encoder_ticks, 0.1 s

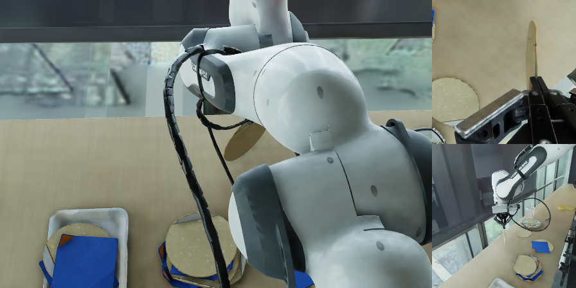R joints 14 54 -7 -77 5 131 52, 726 118 151, 0 0 -100, 71 70 -1, 3. Camera -10 190 1211, 53 0 -85, -1 -100 0
2210,2661,1973,1173,2110,3537,2642,3

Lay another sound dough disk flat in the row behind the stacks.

2209,2667,1973,1183,2110,3535,2642,3
